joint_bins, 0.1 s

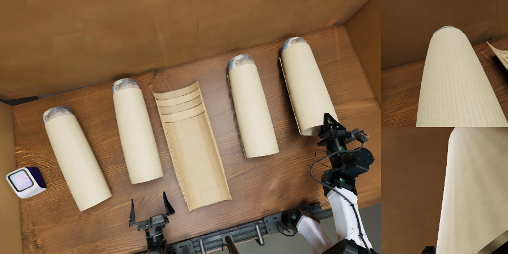R joints -40 73 30 26 -27 84, 343 -435 211, 95 -19 -23, -22 9 -97, 5. L joints 5 0 0 -4 8 18, 241 242 186, 100 -6 -5, -7 -96 -27, 103. Camera 313 70 1034, 15 -4 -99, -28 -96 0

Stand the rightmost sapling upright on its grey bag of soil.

127 119 151 82 130 121 0 128 128 128 128 128 128 255
